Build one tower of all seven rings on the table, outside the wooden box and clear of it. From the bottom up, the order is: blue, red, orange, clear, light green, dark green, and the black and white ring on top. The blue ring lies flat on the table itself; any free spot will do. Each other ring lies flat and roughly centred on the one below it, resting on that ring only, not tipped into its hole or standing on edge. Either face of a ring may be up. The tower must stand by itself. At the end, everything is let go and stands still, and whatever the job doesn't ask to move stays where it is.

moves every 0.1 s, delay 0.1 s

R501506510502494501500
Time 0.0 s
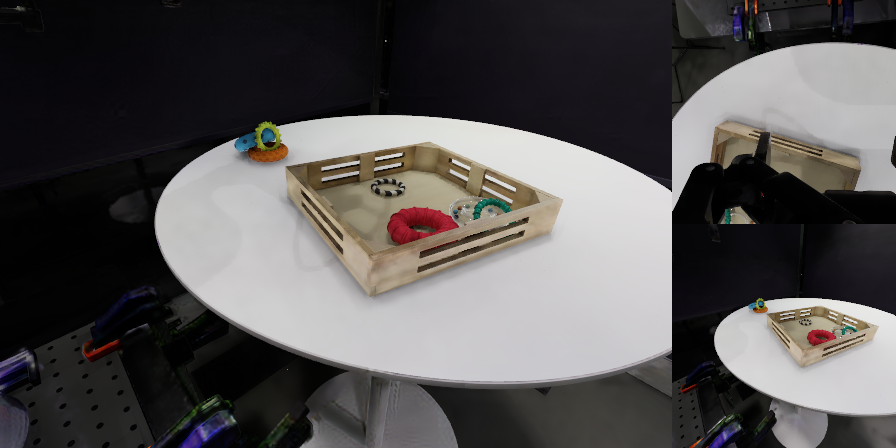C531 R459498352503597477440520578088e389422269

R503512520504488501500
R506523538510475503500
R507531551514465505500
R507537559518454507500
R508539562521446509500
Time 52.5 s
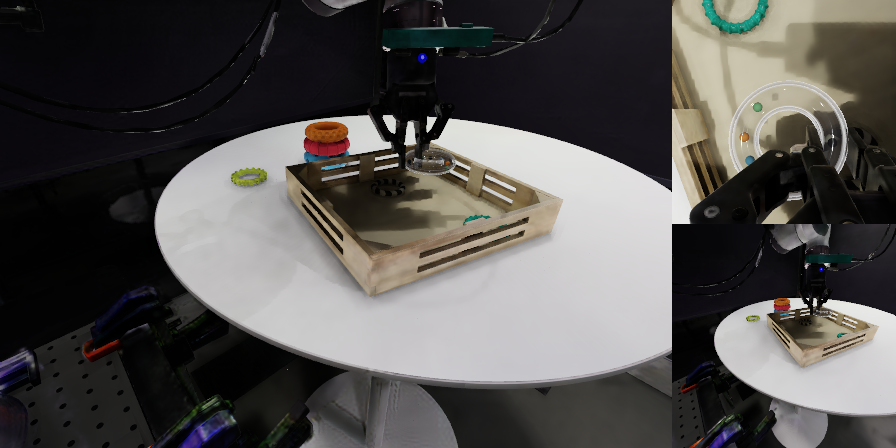C531 R527551384504594467400501492024e450441324

R433470558503501502490
R433476558503502502490
R435482556502502502490
R438486555502502502490
R447493549502502503490
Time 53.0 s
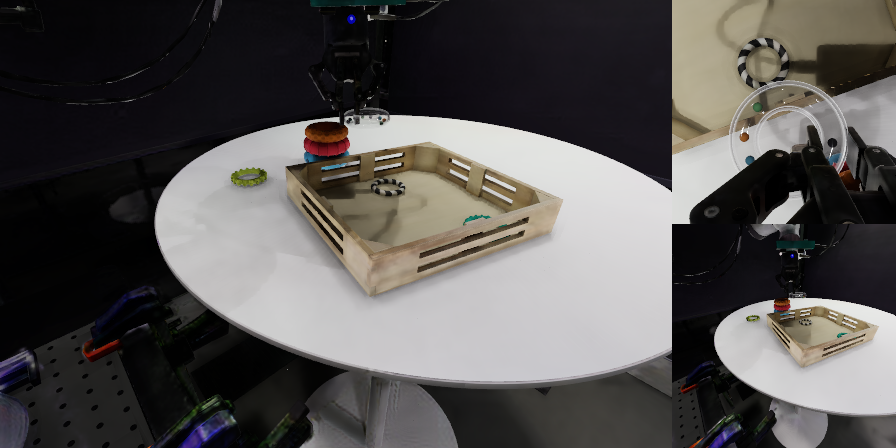C531 R502540406505595468400502491024e442439329

R455499544502502503490
R467506534502502503490
R476510527501502503490
R485513518501502503490
R491514511501502503490
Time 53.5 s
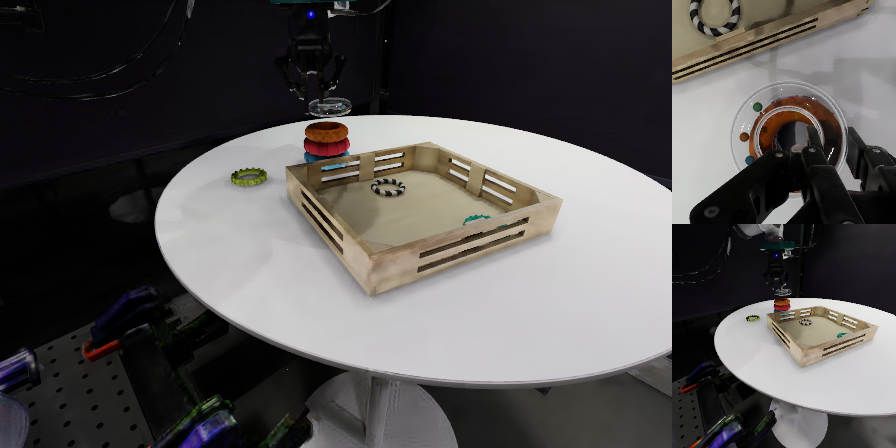C531 R487540419505595469400503491024e438442334

R495513507502502503490
R496511506502502503490
R496509506503501503490
R497509507503501503490
R497507507503501503490
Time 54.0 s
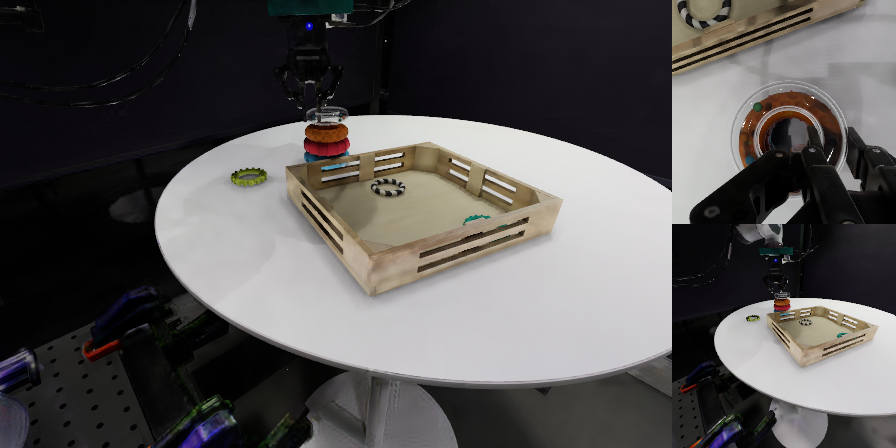C531 R486544419504594467400502492024e439444336

R497506507504501502490
R497504508504501502490
R497503508504501502490
R497503508504501502490
R497503508504501502490
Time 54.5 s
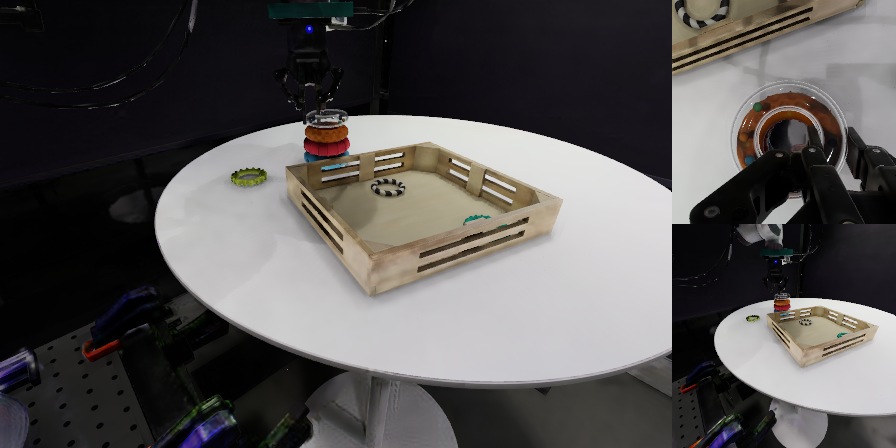C531 R486545419504594467400502492024e439444336

R497503507504501502490
R498502504503501502490
R499502502
R499501500
hold
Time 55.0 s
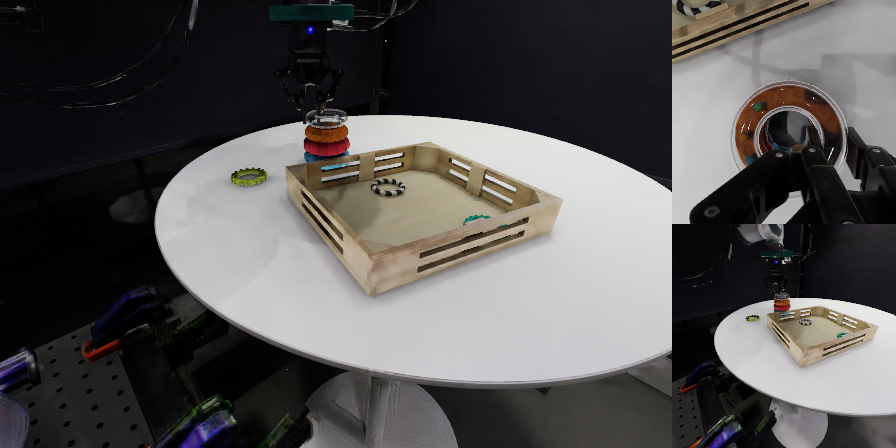C531 R486545421502595470400500493024e440444336

R498500499
hold
hold
hold
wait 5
R500499499500500500522
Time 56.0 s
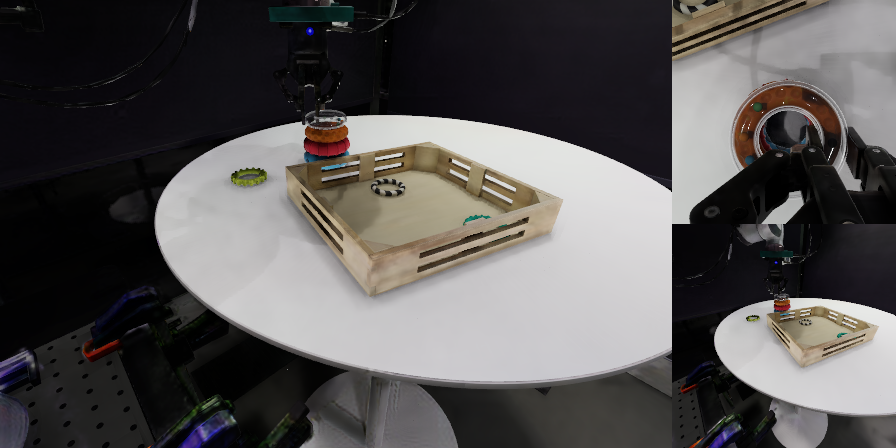C531 R486546422502595470400500493024e440444336

R500500499500500500522
R500500499500500500522
R500500499500500500513
hold
hold
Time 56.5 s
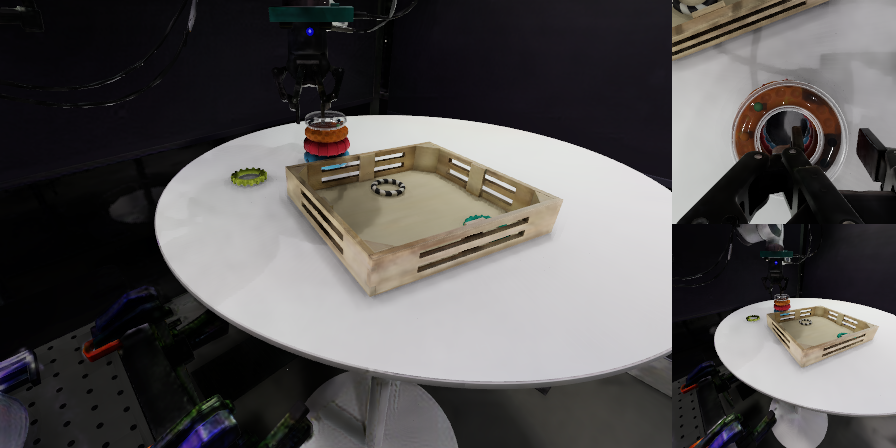C531 R486546422502595470400500493045e440444336

hold
R500488501
R500477503
R496464502501500500500
R492455499502500500500
R474464484506500501509
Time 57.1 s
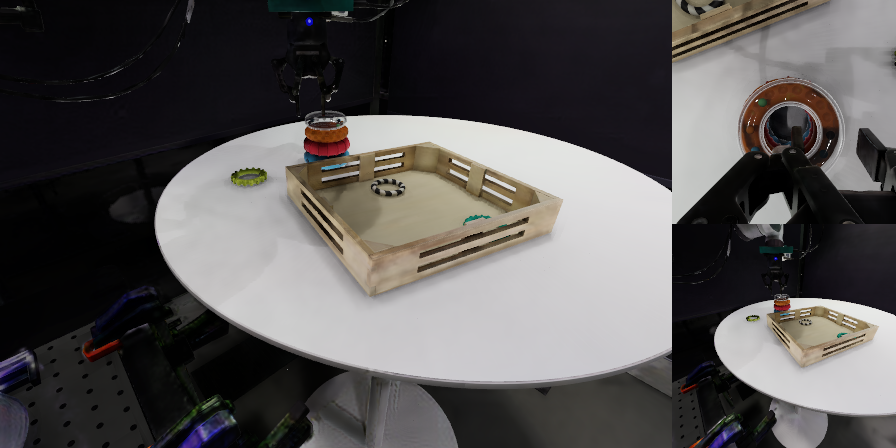C531 R486540422503596473400501493045e438442333

R457477470509500502509
R440501453513499502518
R430518440515499501512
R434534438514500501521
R439547435512500501512
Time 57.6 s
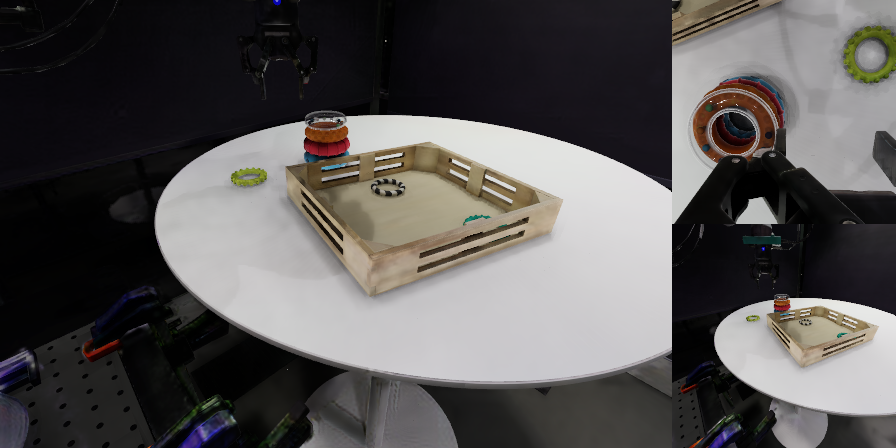C531 R471535416500599489400500493067e430429319

R456551446508500501519
R473543464507500500509
R488529483505500500508
R495519495503499500500
R498509502
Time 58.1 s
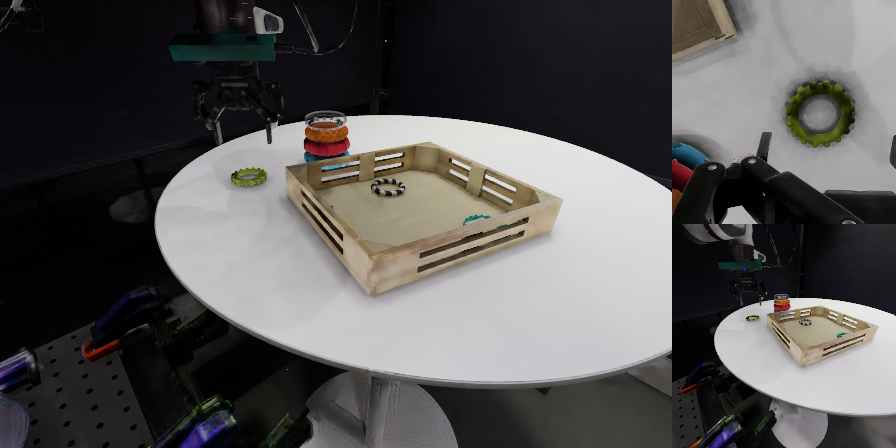C531 R457552400499600498400499494087e423422307

R499503505
R499500507
R499499507
R499499507
R499499507
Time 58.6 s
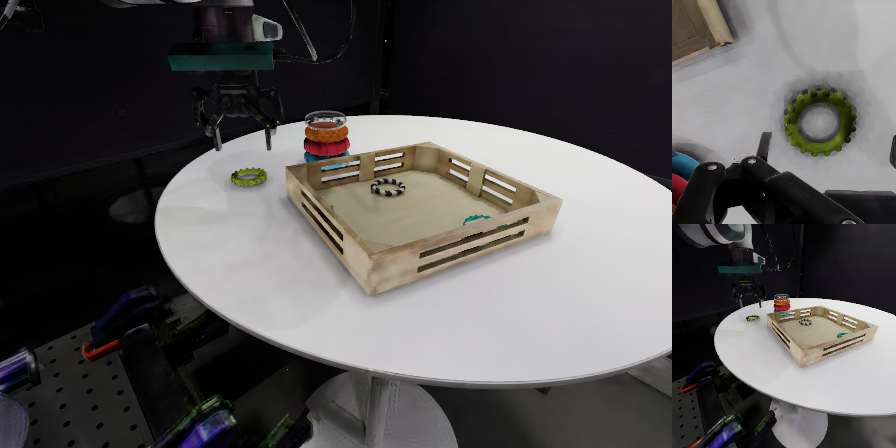C531 R457554399500600499400500494087e423422307

R500499507
R501499506
R502500505
R502500504
R501501502
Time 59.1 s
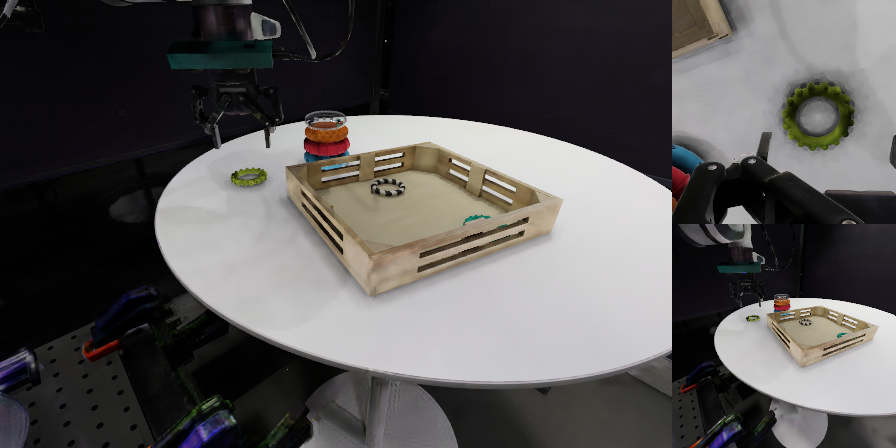C531 R456553400500600500400500493087e423422307

R501502501
hold
hold
hold
hold
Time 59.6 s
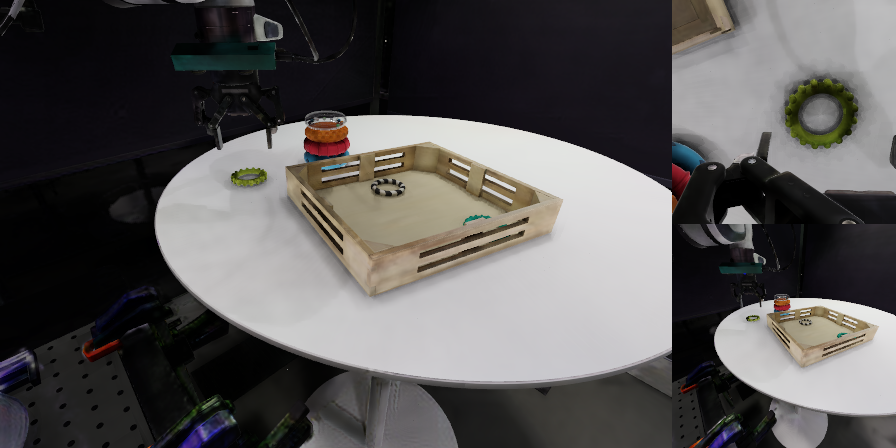C531 R457554401499600500400499493087e424423308

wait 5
R499509499
R499519499
R499527499
R500533500
R502530502
R503526502502501498500
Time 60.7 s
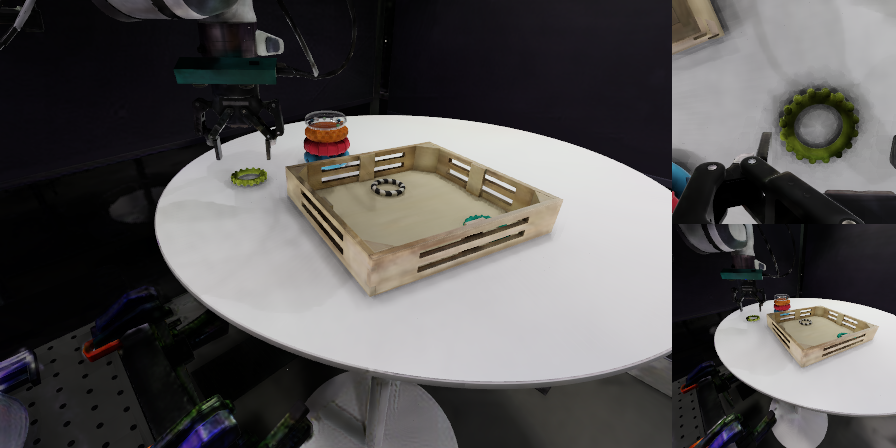C531 R456560400497600498400497493087e426424311

R504519502502501497500
R504514501502500497500
R505511501502500496500
R505510501502501496500
R505508501502501496500
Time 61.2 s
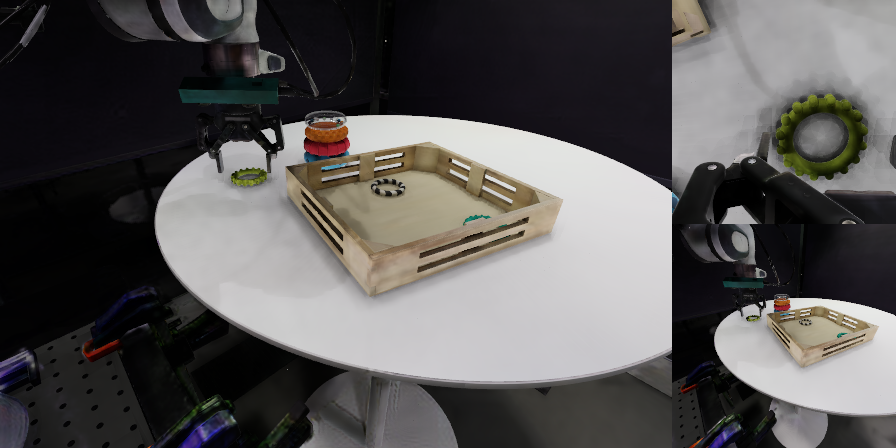C531 R455566400497600498400496492087e428426315

R505507500502501497500
R505505500502501497500
R505504500502501497500
R505504501502501496500
R504504501502501496500
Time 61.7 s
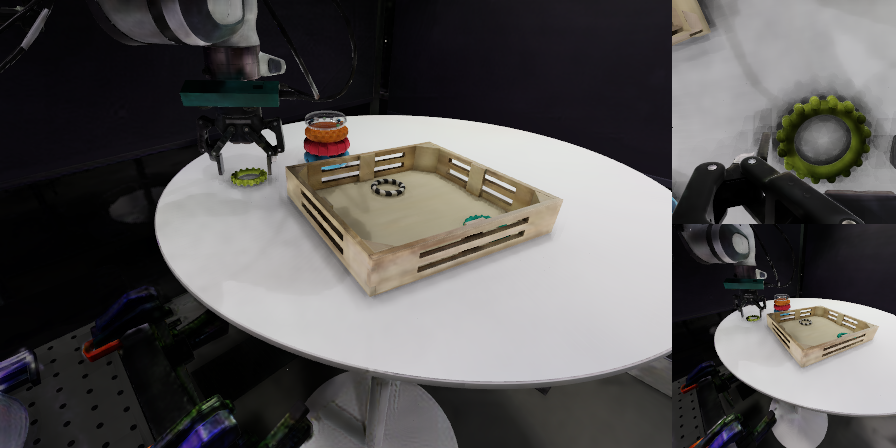C531 R456566400497600498400497492087e428426315

R503504499501501497500
R501503498
hold
hold
hold
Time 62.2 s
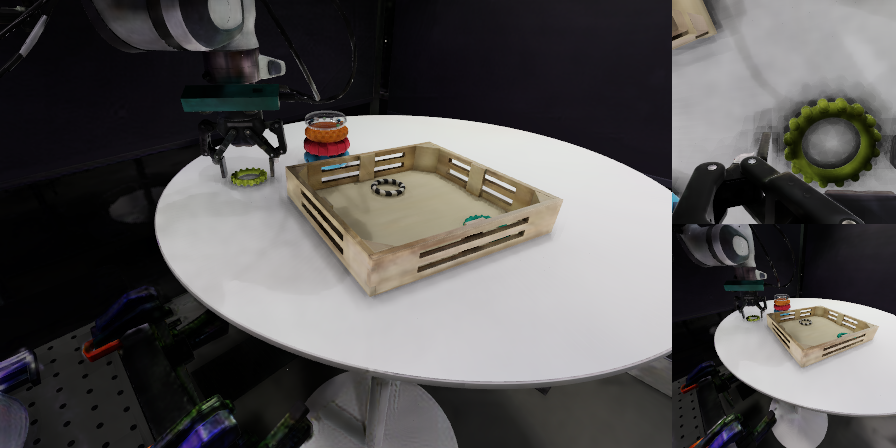C531 R457568400500600499400500493087e429426316

hold
hold
hold
hold
R500499500500500500460
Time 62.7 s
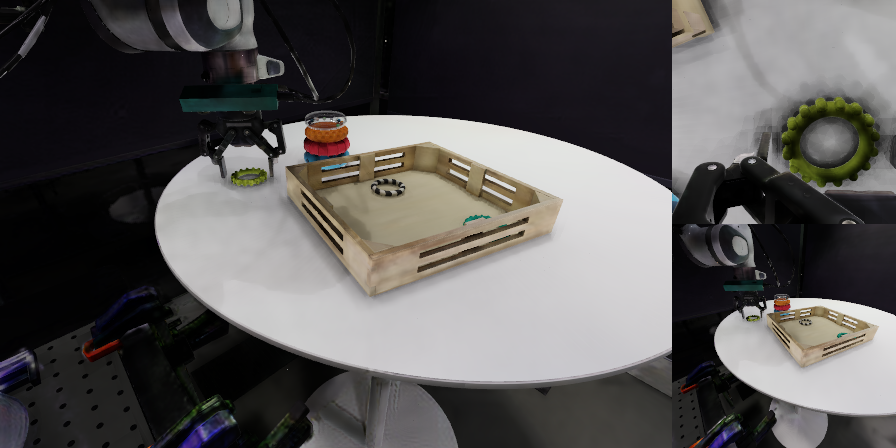C531 R456568400500600499400500493087e428426316

R500499500500500500460
R500499500500500500460
R500499500500500500460
R500499500500500500460
R500499500500500500460
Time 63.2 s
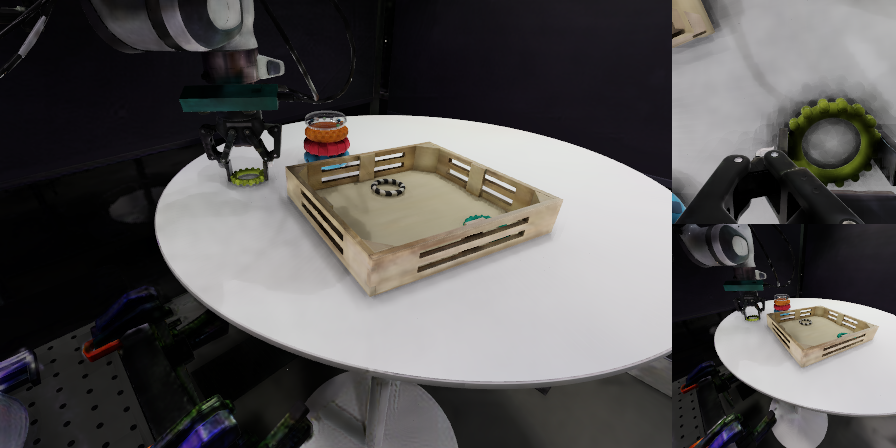C531 R456568400500600499400500493065e428426316

R500489500500500500460
R500479500
R504458502
R507440502499499501490
R519427509499498501490
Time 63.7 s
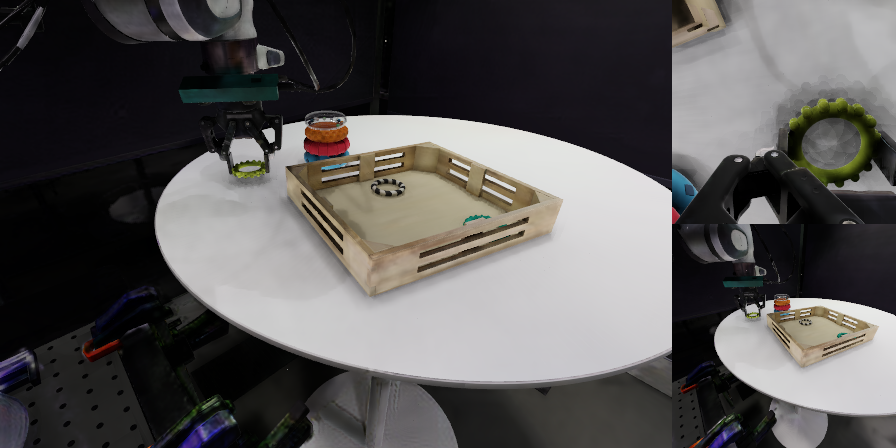C531 R458562402501600500400501493065e427425313

R529421516499496502490
R544430524499495503490
R554441531498494504490
R561461537498494505490
R564477542498494506490
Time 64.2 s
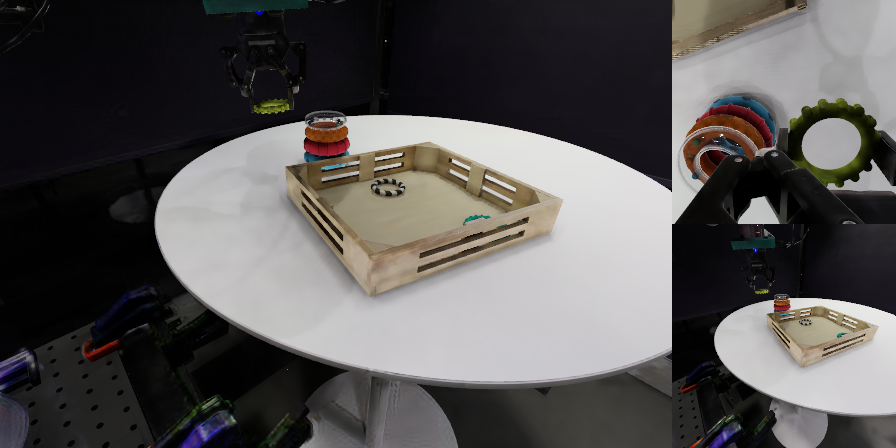C531 R472535408505600501401505490065e425423307

R557498541498494506490
R550513539497495506490
R533525530497495506490
R520529522497496505490
R509526514498496504490
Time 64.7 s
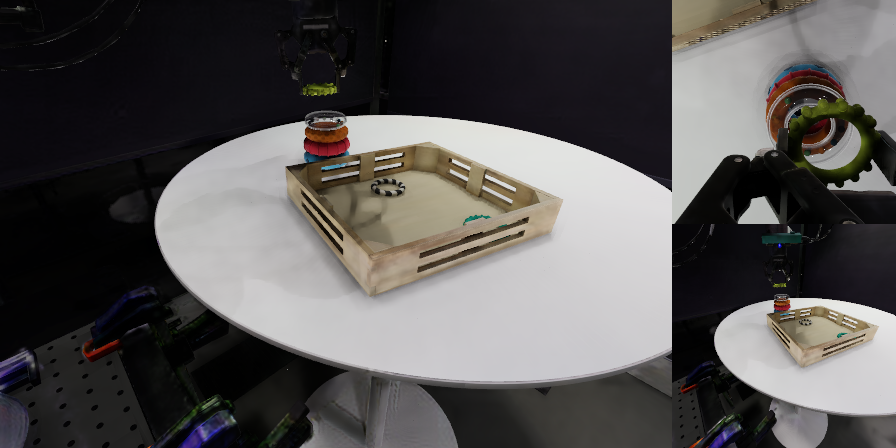C531 R491533419503600501401503488065e435429317

R504521508498496503490
R503515506499496502490
R503511505500497502490
R503510506500497502490
R503511506501497502490
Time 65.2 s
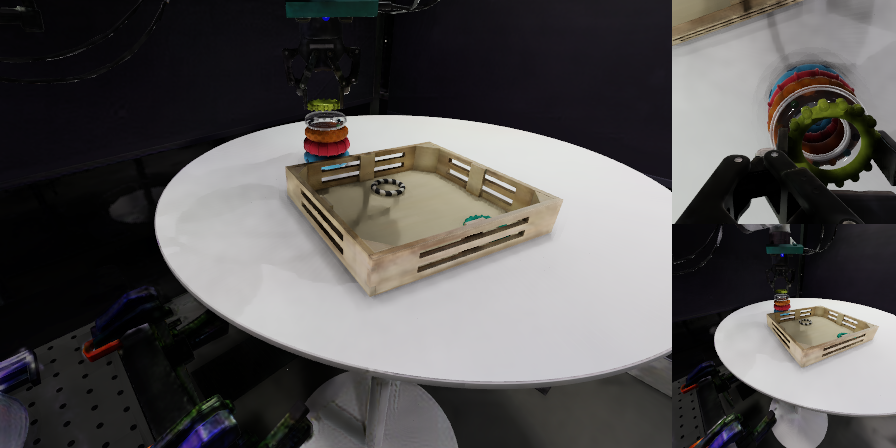C531 R492539420501600498401501487065e438433322

R503509506501497501490
R503508506501497501490
R503506506501497501490
R503505505501497501490
R503505505501497501490
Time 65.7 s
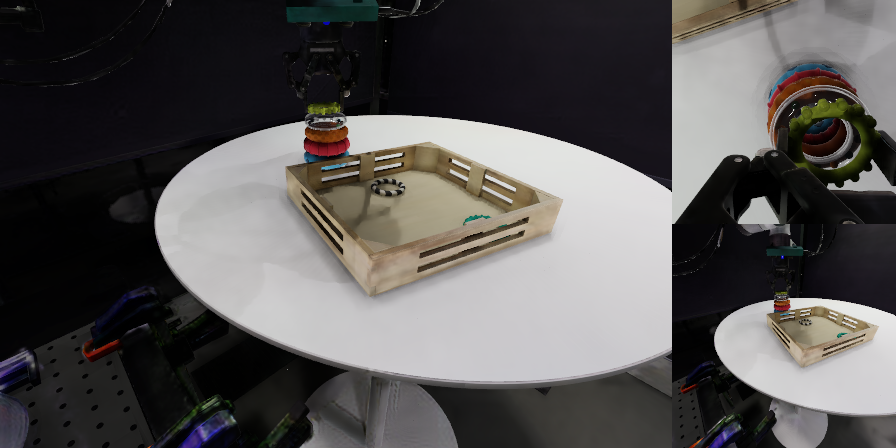C531 R492541421501600499401501487065e439433322

R503505505501497501490
R502505504
R502503504
R501501503
R500499503
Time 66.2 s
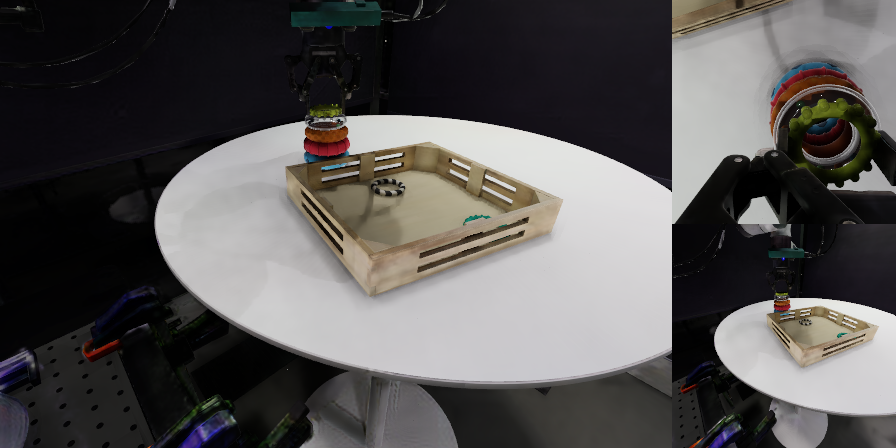C531 R493542421501600499401501485065e440434323

R498499502
R497499501
R497499500
R498500500
R498500499
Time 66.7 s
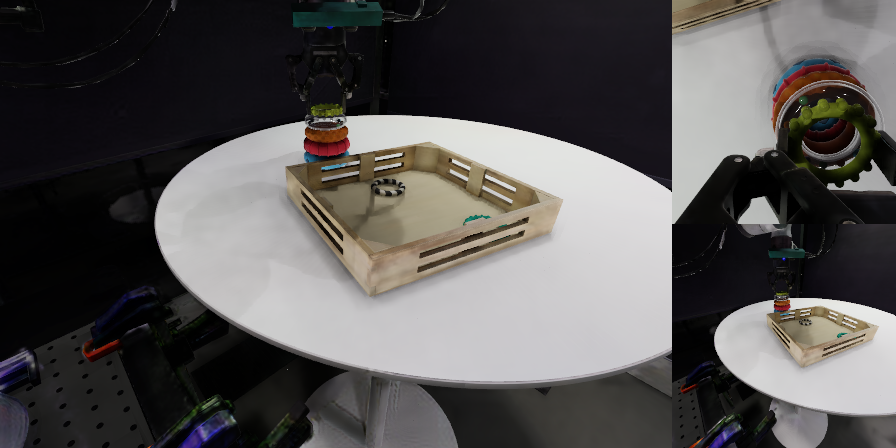C531 R494542422501600500401501484065e440434323

hold
hold
hold
hold
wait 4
R499500499499500501522
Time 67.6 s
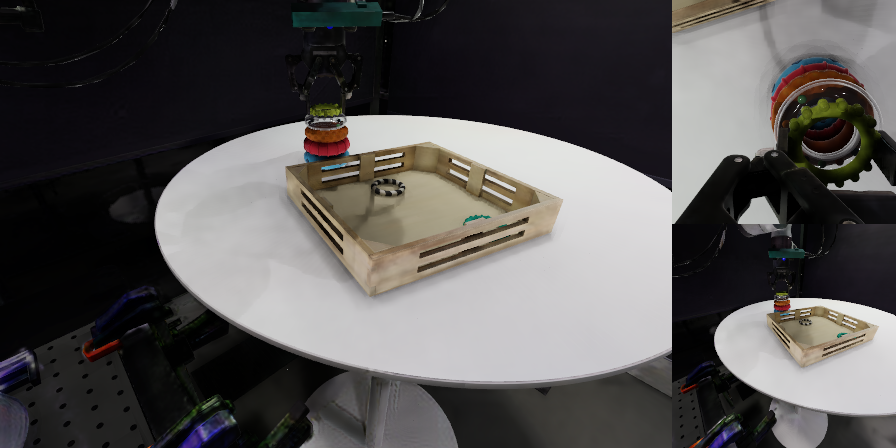C531 R493542422500600500401500484065e440434323

R499501499499500501522
R499501498499500500522
R500501499499500500514
hold
hold
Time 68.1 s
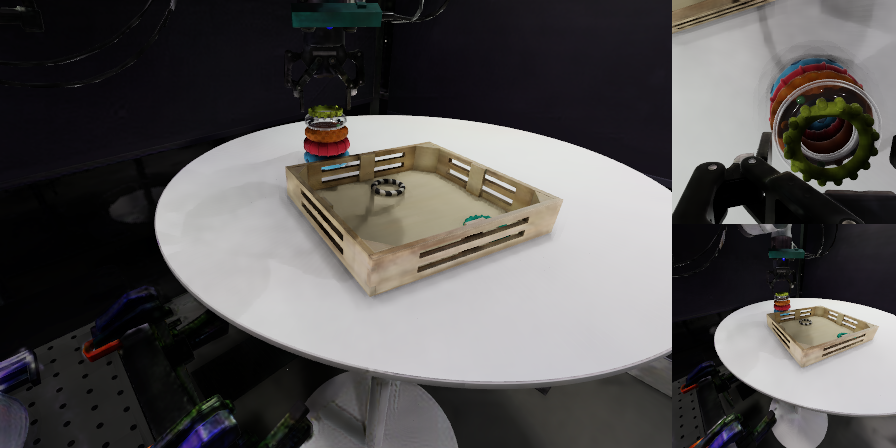C531 R493542422500600500401500485086e440434323

hold
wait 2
R501489500
R501478501
R505471495
R509468488
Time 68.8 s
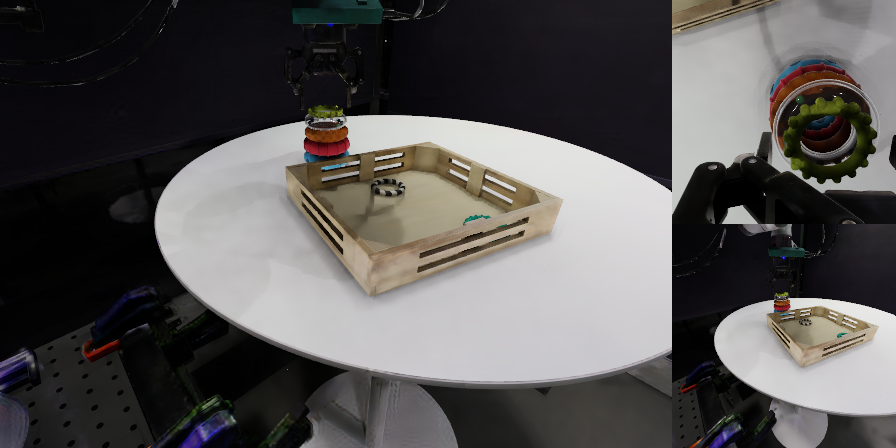C531 R493540422499600499401499485086e440434323

R522476468
R533485451501499500500
R544495434501498500489
R549503422501498500489
R550507419501498500482
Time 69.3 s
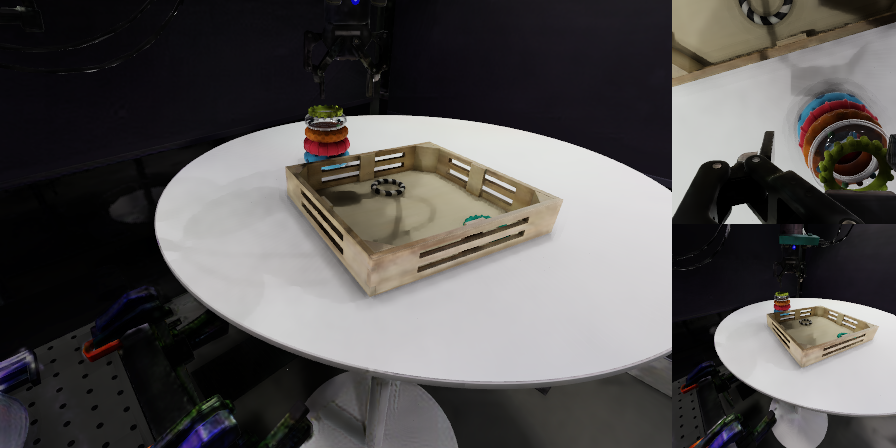C531 R505534410499600498401499484079e441431317

R549509420502498499490
R548511423503498499482
R547512425504498498489
R547514427504498498481
R548515428503498498490
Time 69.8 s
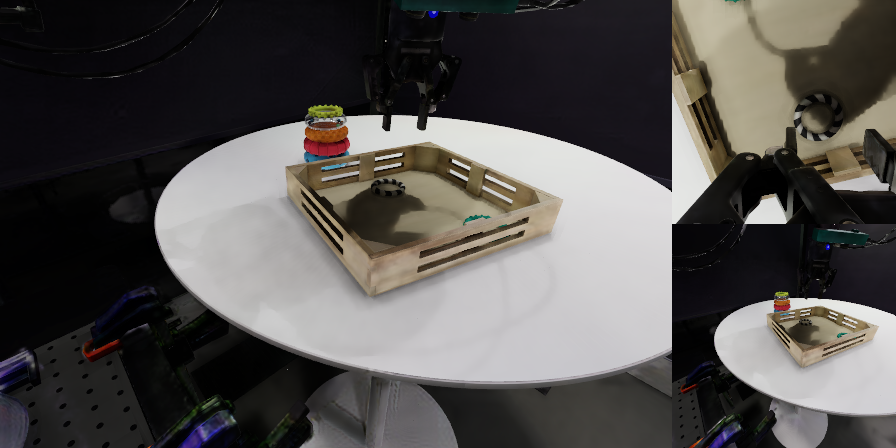C531 R527539379498600497402497482052e445429308

R544516435503498498482
R540517443503498497490
R532517459503499497492
R524517471503499497500
R516516484503499498500
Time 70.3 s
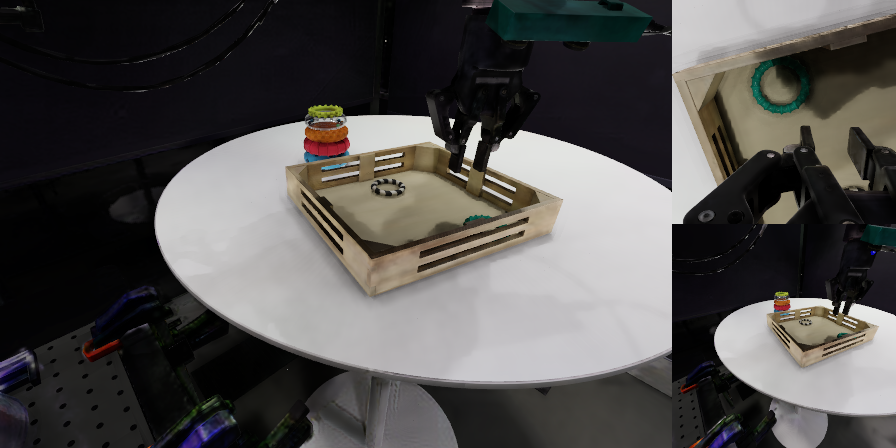C531 R543544355498600497402497481033e450430302

R511516492503499498500
R507511498502499497500
R505507500502500497500
R504503501502500497500
R504501501502500497500
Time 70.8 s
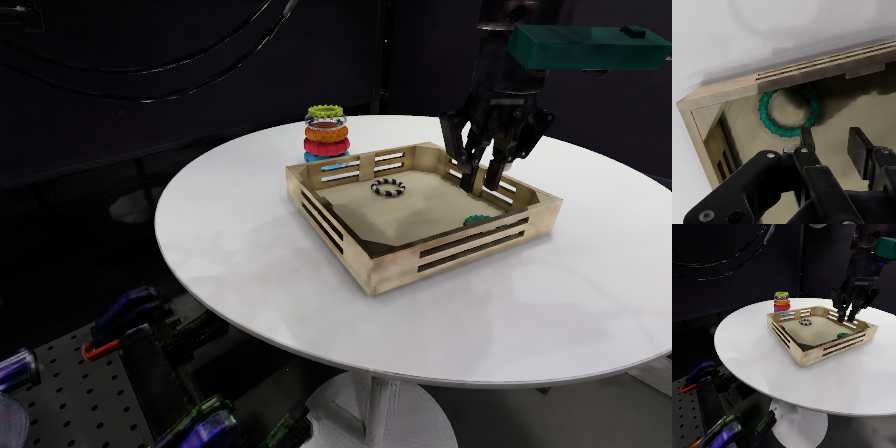C531 R545549352497600498402497480032e452431302

R504501501502500497500
R504501501502500497500
R502501500
hold
hold
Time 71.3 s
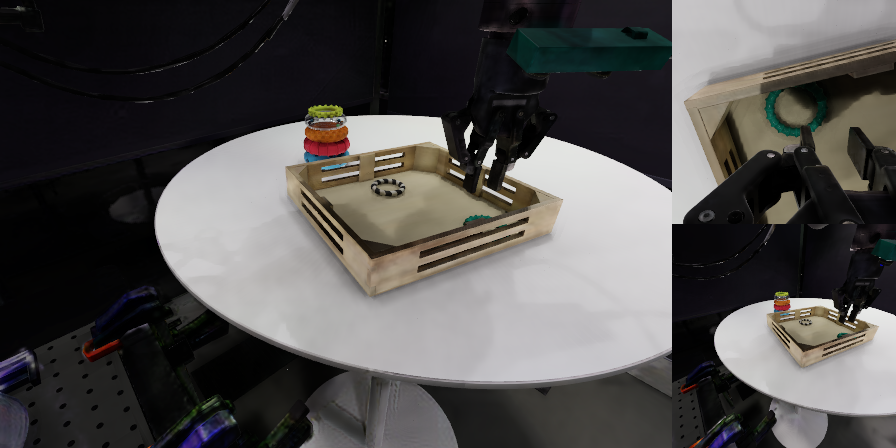C531 R547549352499600499402499480032e452431302

hold
R498498500
R499498499
R499498499
R499498499
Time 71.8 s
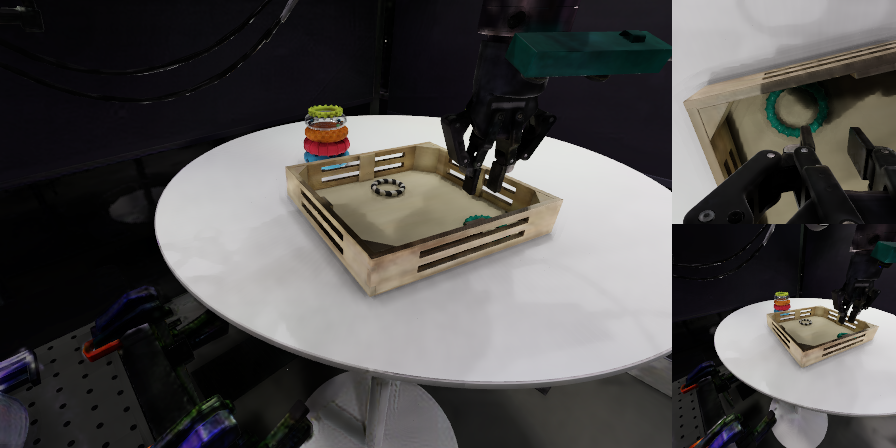C531 R547549352500600500402499480032e452431302

R499498499
hold
hold
hold
hold
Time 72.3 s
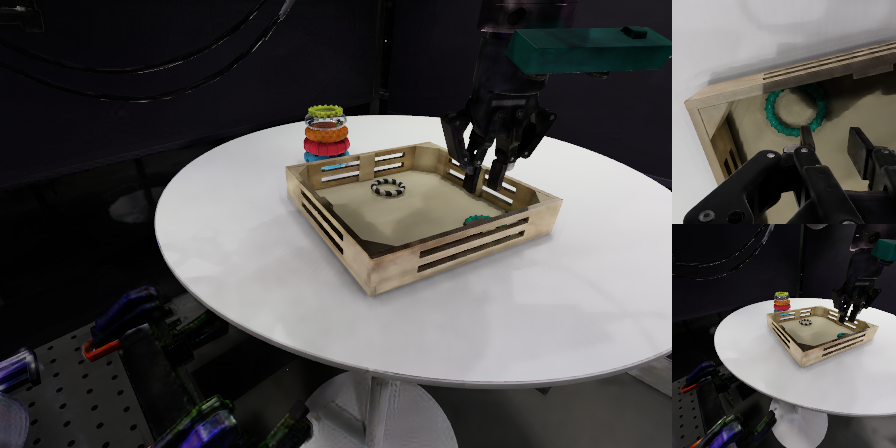C531 R547549352500600500402500480032e452431302

hold
R499512499
R497523498
R498533498
R500540500
R503537501
R505532502
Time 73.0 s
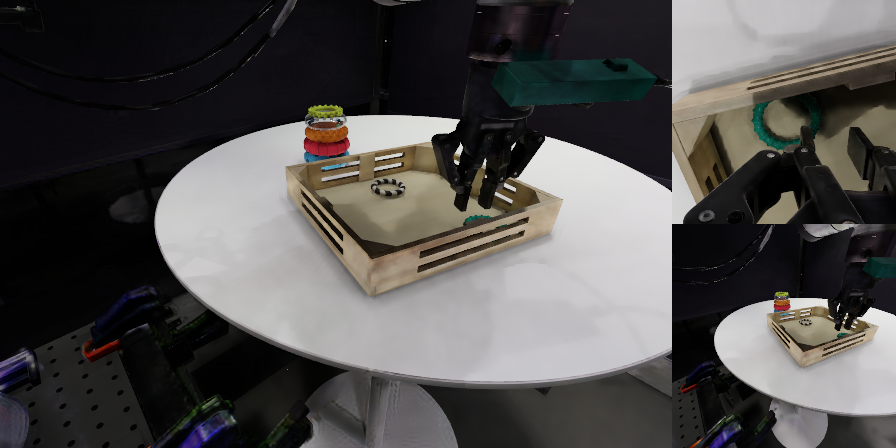C531 R544556351499600499402499480032e453432303

R506524502
R506517502
R506514502
R506512502
R506510502
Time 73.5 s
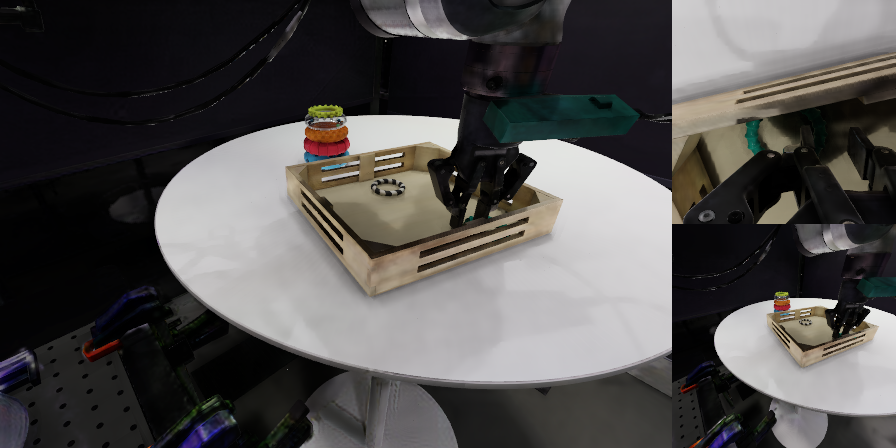C531 R544563351499600499402499480032e456434304

R505508502
R505507502
R505506502
R505505502
R505504502
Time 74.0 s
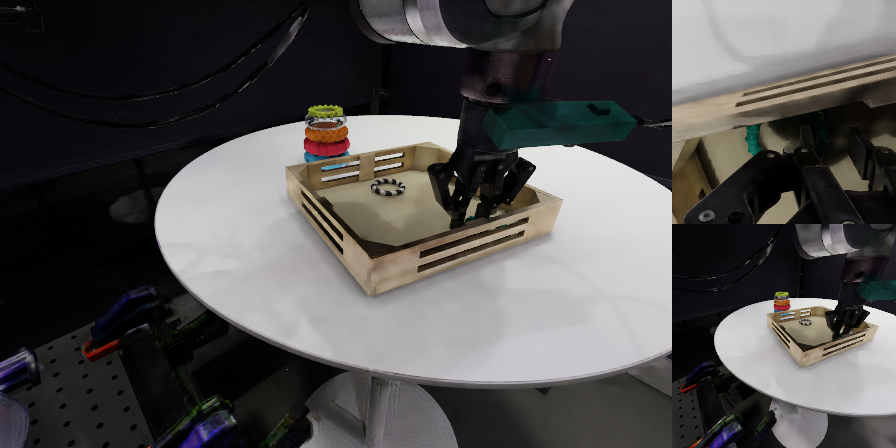C531 R545565351500600499402499480032e457435305

R504502502
R503500502
R502499502
R501499502
hold
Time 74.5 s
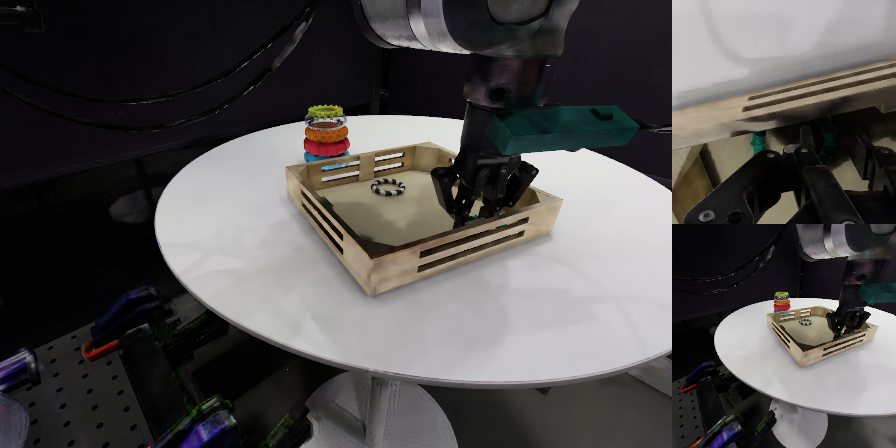C531 R546565351500600500402500480032e458436305

hold
hold
hold
hold
hold
R499500500500500500468
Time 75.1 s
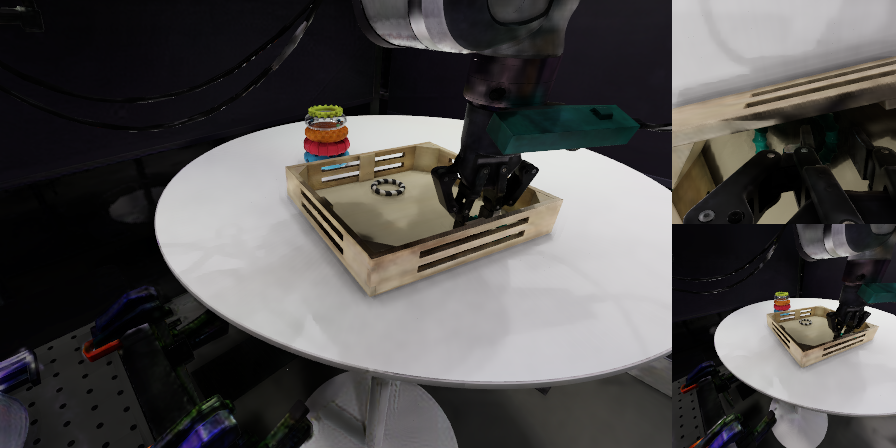C531 R546565351500600500402500480032e458436305

R499500500500500500468
R499500499500500500472
R499500499500500500482
R499500499500500500488
R499499499500500500488
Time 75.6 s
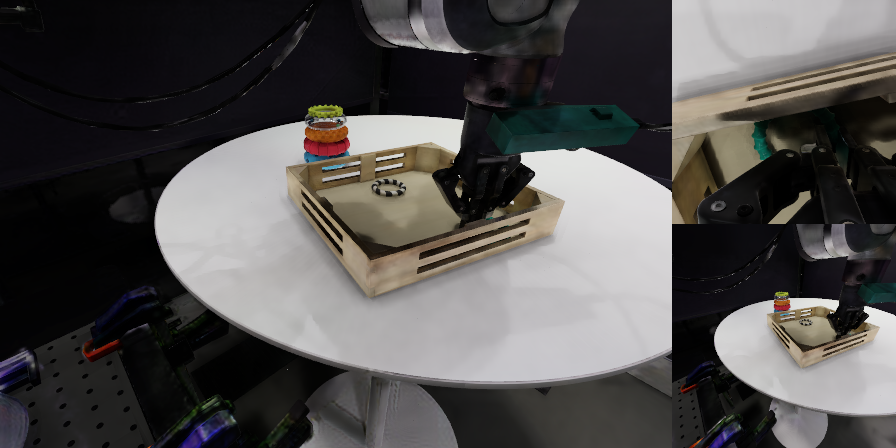C531 R546565351500600500402500480012e458436305

R495491505500500500488
R491483511
R483465524
R475449533
R461441546
R451440553
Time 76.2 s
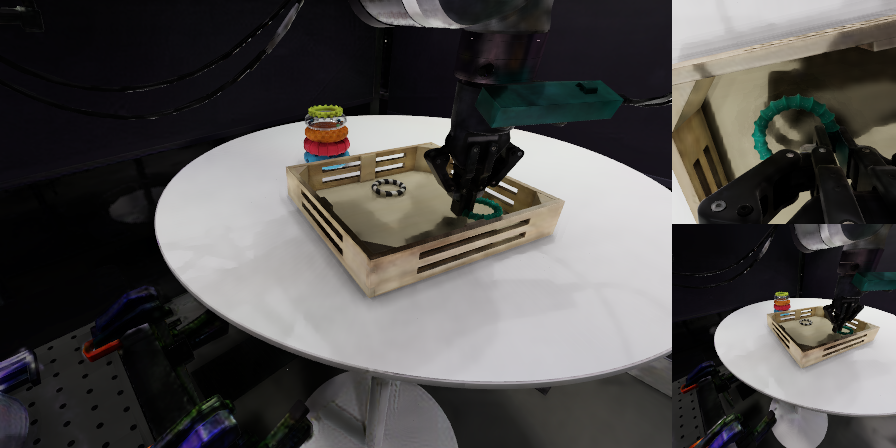C531 R543558359500600501402500478012e454434305

R443448558
R439456558498502500490
R439464557497503500490
R440470556497503499490
R442473556497503499490
